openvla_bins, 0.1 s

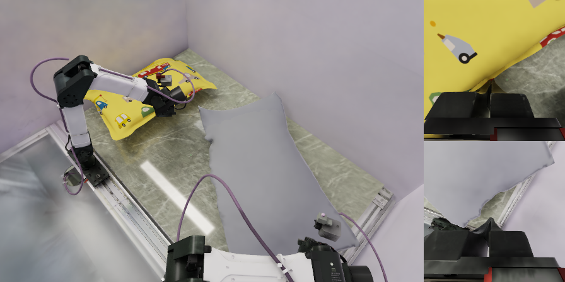R 229 318 702, 17 7 98, 94 29 -19, 0. L -189 -123 1159, -7 -17 98, 100 -5 6, 0. Camera 951, 0 -56 -83

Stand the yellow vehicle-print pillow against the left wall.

128 128 128 128 128 128 0 123 123 131 128 128 127 0
